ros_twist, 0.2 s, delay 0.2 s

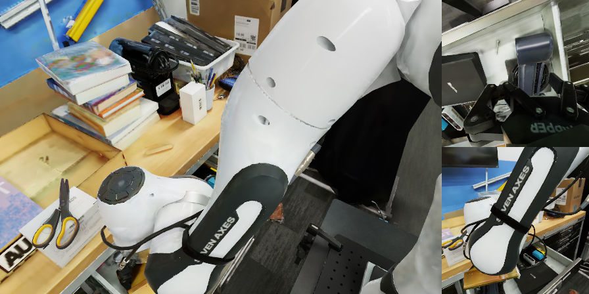R 460 276 290, 0 1 -100, 32 95 1, 68. Camera 200 377 935, 43 -58 -69, -80 -60 0

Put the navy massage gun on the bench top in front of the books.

twist: {linear: {x: 0.000, y: 0.000, z: 0.000}, angular: {x: 0.00, y: 0.00, z: 0.00}}
gripper: {position: 0.068}
